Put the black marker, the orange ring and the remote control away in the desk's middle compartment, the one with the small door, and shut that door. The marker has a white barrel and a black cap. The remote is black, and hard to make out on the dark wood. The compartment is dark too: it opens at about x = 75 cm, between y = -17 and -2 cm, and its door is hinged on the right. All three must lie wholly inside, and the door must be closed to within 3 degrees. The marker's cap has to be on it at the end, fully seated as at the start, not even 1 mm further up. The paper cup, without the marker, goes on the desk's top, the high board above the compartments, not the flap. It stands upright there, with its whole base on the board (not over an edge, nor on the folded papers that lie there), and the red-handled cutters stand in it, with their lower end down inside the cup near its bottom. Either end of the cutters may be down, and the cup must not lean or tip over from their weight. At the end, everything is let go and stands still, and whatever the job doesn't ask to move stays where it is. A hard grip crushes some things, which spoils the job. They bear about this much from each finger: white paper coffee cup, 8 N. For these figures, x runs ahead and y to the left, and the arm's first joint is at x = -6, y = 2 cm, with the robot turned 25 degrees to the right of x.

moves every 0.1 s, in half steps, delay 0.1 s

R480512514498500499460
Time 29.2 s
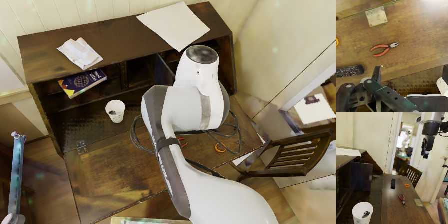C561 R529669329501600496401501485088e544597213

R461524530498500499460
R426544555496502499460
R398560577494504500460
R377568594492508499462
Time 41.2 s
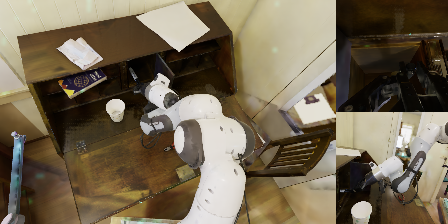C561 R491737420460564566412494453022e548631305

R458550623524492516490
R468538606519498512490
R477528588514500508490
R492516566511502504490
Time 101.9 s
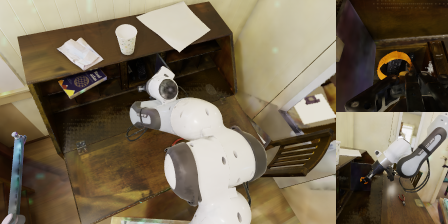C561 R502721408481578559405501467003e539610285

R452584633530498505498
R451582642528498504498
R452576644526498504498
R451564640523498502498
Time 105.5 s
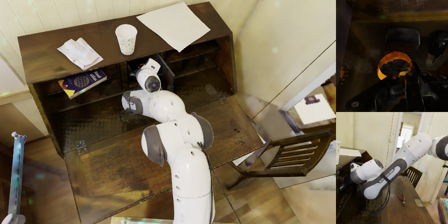C561 R488742450479564574405506468003e527650312

R500500496500498500514
R500500496
hold
hold
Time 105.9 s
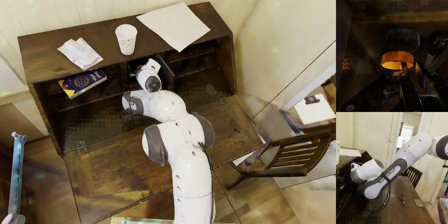C561 R488742449479564573405505468018e527649312

hold
hold
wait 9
R506488485
R509474469
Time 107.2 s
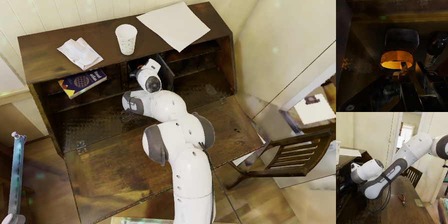C561 R488742449478564574406506467018e527648312

R520458437
R530446411
R541438381494498500500
R549436360490498498500
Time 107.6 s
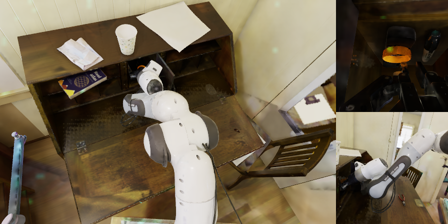C561 R490737443478562575406506467018e529641309

R558434340481494495500
R566434326471488493500
R568438325461484490500
R572444333455484489500
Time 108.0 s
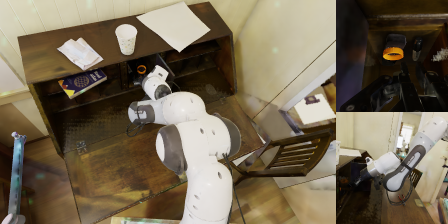C561 R496728424475568569407504462018e538624299

R562458376466490489500
R552470402472494489500
R539482419476494491500
R522492446481496495500
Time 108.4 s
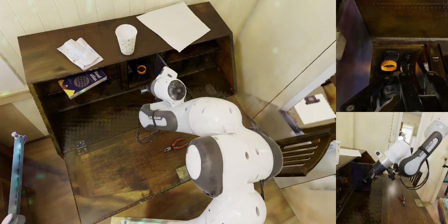C561 R504721406474579555410501456018e551610286

R519492473488498498500
R515494493493502497500
R510496502494504500500
R508494507496504500500
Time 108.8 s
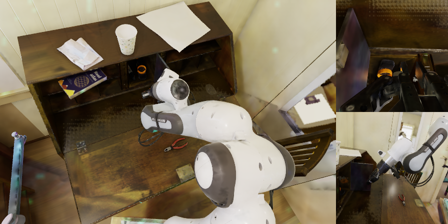C561 R505721400474582550412501453018e554607281

R507492509497506501500
R507490509
R505492510
R503494510
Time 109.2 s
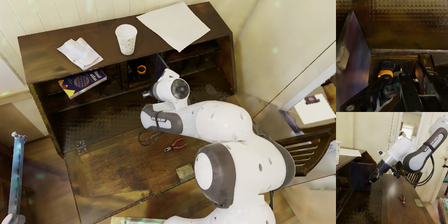C561 R506721400474583550411500454018e554607281

R501496509
R500500506
R499502504
R497504501
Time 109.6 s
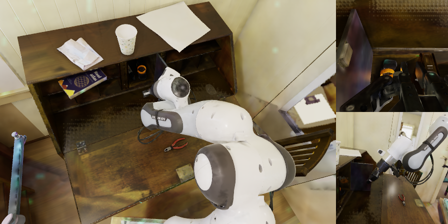C561 R507720401475583550411500455018e554607280

R496502500
R496502500
R497502501
R499502502
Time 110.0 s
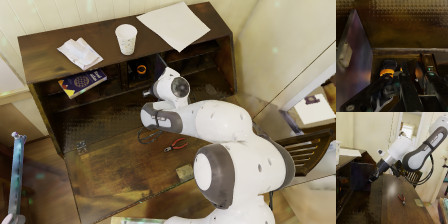C561 R506720401475583550411500455018e554607281

hold
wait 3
R518504492498486499483
R539510483498472499483
R579516472496450499485
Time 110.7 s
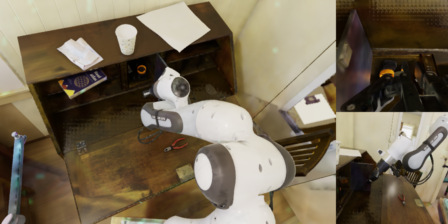C561 R507720400474583549412500453011e556607280

R613522468496434499495
R635520489499422502500
R640512515502414505500
R629498560505416510500
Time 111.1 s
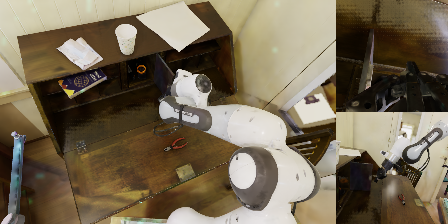C561 R524725395466588534430500429001e575612278

R615488591508418514500
R577484606508428514500
R548486610508438512500
R496490607507450509500
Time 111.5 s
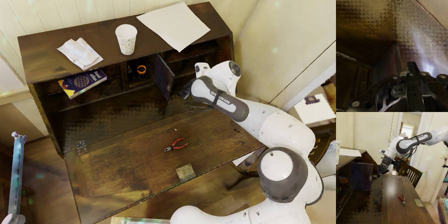C561 R543725403453587518461498408001e594627282

R456496605507458505500
R429498580506474500500
R423496556505486498500
R423494518506508496500
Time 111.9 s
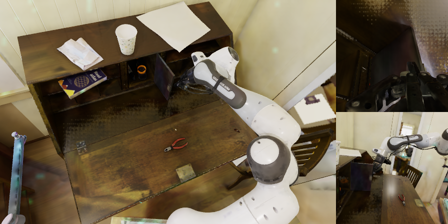C561 R535725415447584510478497402001e592639293

R428490488504526495500
R420490474504544495500
R410490460505552493500
R402488465504556491500
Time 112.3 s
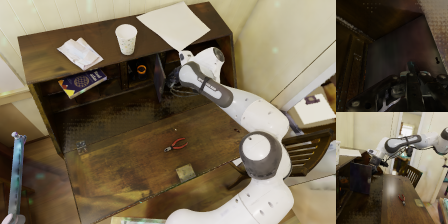C561 R519726416446583516467496406001e587638297

R400488475502560488500
R403488502503562486500
R405484524503562486500
R415478549505562487500
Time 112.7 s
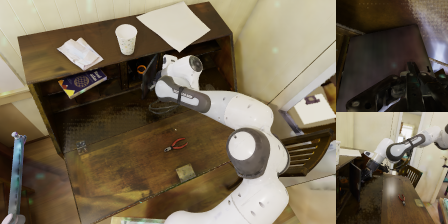C561 R500727414453584528442495419001e576630297

R423472569506560489500
R444468579507552492500
R461468581508542495500
R486476561508528497500
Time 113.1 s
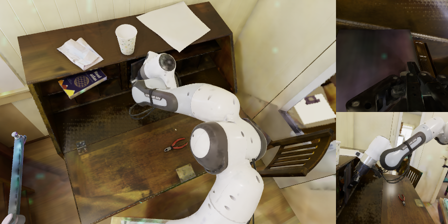C561 R486727421466586538422497438001e555625301

R506486541507516498500
R517492523505508498500
R520496516505504498500
R516494515
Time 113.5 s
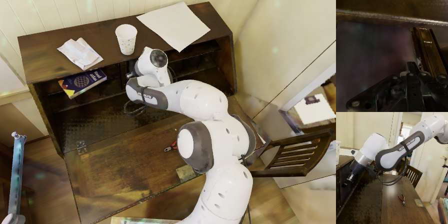C561 R484725426470586542417498445001e548626302

R510494512
R507494511
R505494508
R503494508
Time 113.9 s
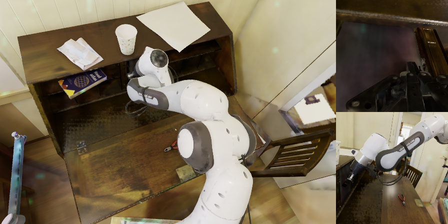C561 R485725426471586543416499445001e548626302

R513482488504500501540
R522470470504500501540
R539456436502506501540
R553446405499510502540
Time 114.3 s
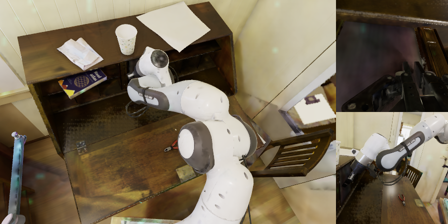C561 R486724426471585544416500446017e549624301

R571456375487528499540
R582470356477544500535
R588486352470560501526
R592500353465568502517
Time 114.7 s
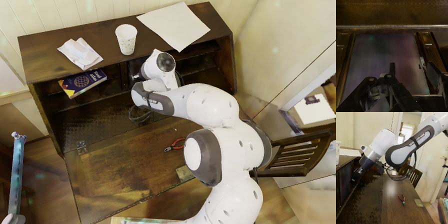C561 R494717416475586544409495458054e550615291

R598512353463572503508
R600518354463574503500
R601524352463576503500
R600528348464576504500
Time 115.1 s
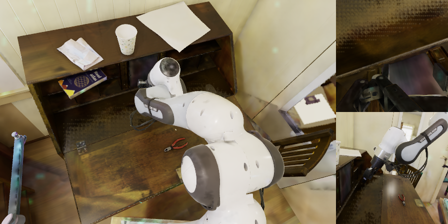C561 R507718401486592537401488494067e547606279

R601532346464576505500
R602536344463576507500
R604540345462574509500
R603544347462574511500
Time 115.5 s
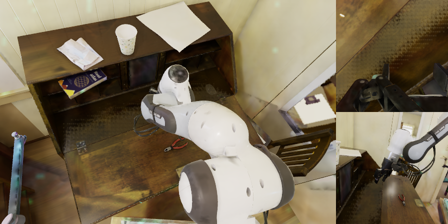C561 R522723385494597525407486534067e545601270

R604546345463572514500
R604546345462572516500
R595544350464568516500
R588540358466562517500
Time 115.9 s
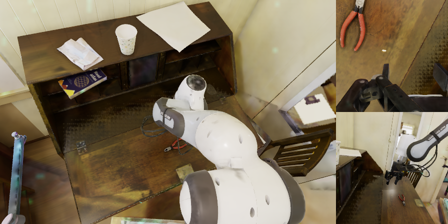C561 R537729367493599510428488568067e546598264

R566532377471550515500
R548524396476540512500
R523514423484526509500
R505508442489514507500
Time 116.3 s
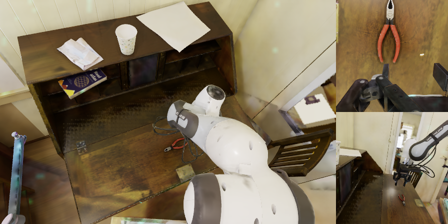C561 R549734355488599501448493585067e547597261

R494504455492506505500
R490502460492502503500
R491502462492502503500
R491502462494502504500
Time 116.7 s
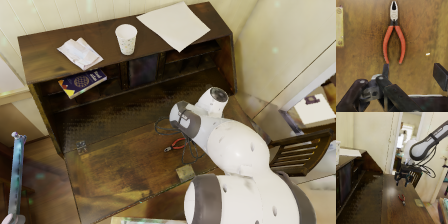C561 R550734353487599500452494587067e547597260

R493500467
R496500477
R499498487
hold
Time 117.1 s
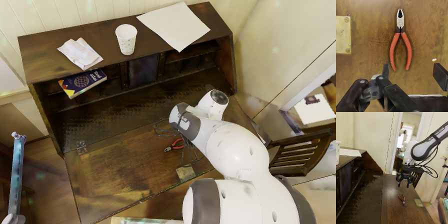C561 R549735348485599498453495588067e546596258

hold
R500502504
R500502504
R500502504
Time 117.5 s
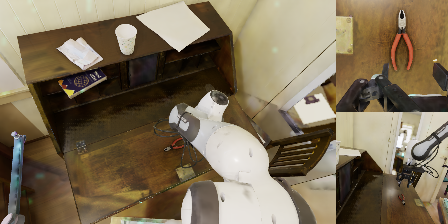C561 R549734348485599498453495588067e546596257

R500502504
R500502504
R500502504
R500502504
R500502504
R500502504
R500502504
R500502504
R500502504
R500502504
R499502504
R499502504
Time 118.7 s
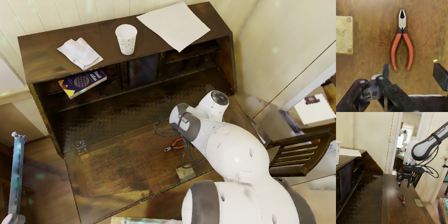C561 R549734348485599498452495588067e546596257

hold
hold
hold
hold
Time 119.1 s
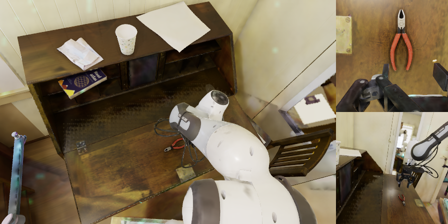C561 R549735348485599498452495588067e547596258

hold
R504524501
R507548503
R512576507
R518596509499498497500
R519598507
R517592506
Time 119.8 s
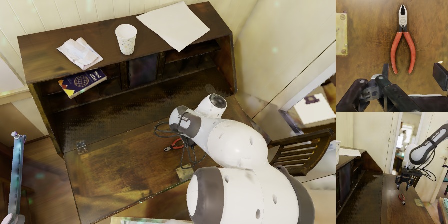C561 R550743348484599497453495588067e549598265

R512572509
R507556511
R505532510
R503516510
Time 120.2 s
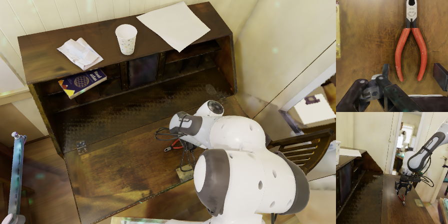C561 R551754348484599496453496588067e554602273

R503506508
R504500506504498495500
R505500504504498495500
R505500504
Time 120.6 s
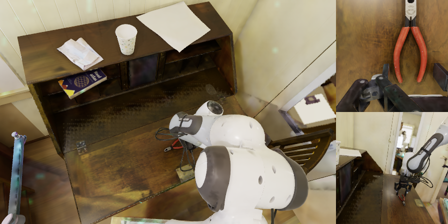C561 R551756349484599496453496588067e554603275

hold
hold
R498502495
R498502495
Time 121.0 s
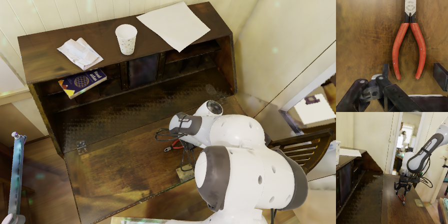C561 R552755350486599497451495587067e554603275

R498502493
R500500496
hold
hold
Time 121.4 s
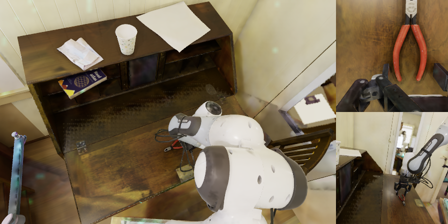C561 R552756350486599497452495588067e554603275

hold
hold
R501498498500500500460
R501498498500500500460
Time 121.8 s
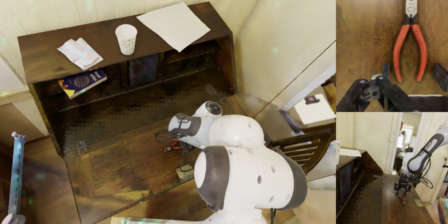C561 R552756350486599497452496588066e554603275

R501498498500500500460
R500498500500500500460
R500498500500500500460
R500498500500500500460
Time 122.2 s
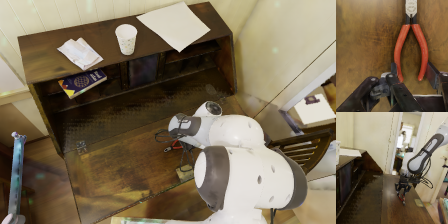C561 R552756350486599497452496588046e554603275

R500498500500500500460
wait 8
R500472500
R501448498
R491410512504490495490
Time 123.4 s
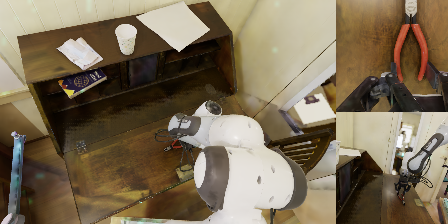C561 R552755350486599498452495588046e553603274

R481380521506480489490
R465360542513462483490
R450352558517450479490
R443354572522448476490
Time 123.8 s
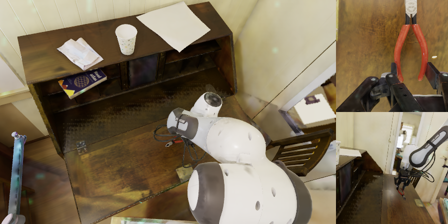C561 R550740355492600502442494581046e549598265

R441360578523448479490
R444366581522452481490
R447370585521456484490
R448370587520460486490
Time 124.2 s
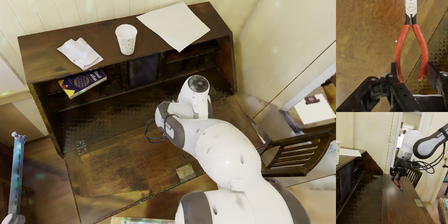C561 R541718367502599517424491564046e543595254

R446372591519464488490
R443372589518464487490
R440372591518464487490
R439370588518462486490
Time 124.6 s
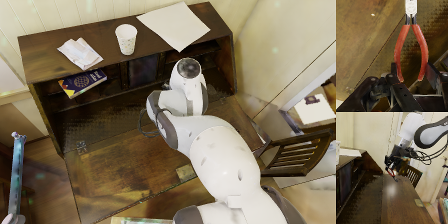C561 R532698379505595530414489549046e540595250

R441370589520460486490
R441370587521460484490
R442368585521460484490
R440368584519462484490
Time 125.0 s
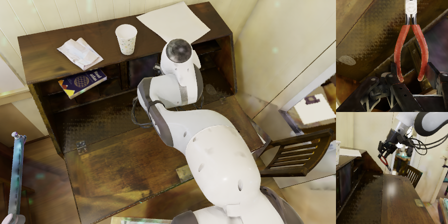C561 R523678391505590544406490532046e539595249

R440368586519462484490
R440368586521464484490
R438372590520466486490
R441382589518470487490
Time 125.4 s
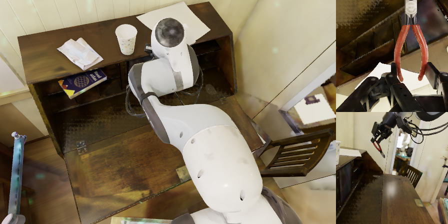C561 R514656401504582557401494515046e539595249

R444392590517472489490
R454416581512476492490
R464436572509480493490
R479468556502486494490
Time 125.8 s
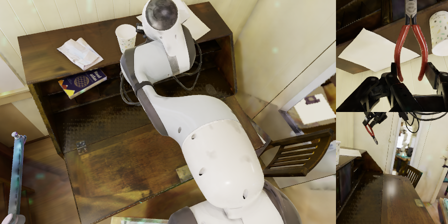C561 R506638409501574567400498504046e539595252

R488490543499490497490
R494504532496492499490
R496508526494494498490
R497508525494494498490
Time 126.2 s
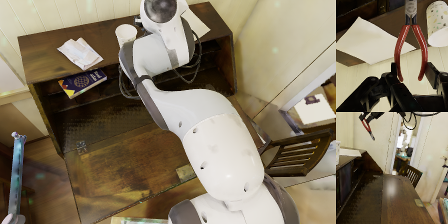C561 R505634412500573568400499501046e539596255

R496508522494494498490
R496506522496494499490
R498504516
R498500510
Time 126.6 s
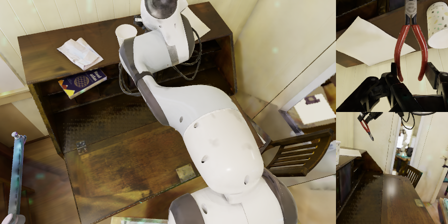C561 R504635415499574567400500499046e540596258

hold
R499496497
R500498494
R500500494
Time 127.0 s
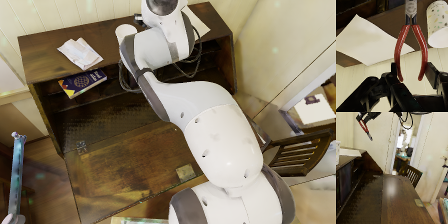C561 R504635416499574567400500498046e540597260

R503500493
R503500493
R503500493
R503500493
R503500493
R505500493
R504502495
R504502495
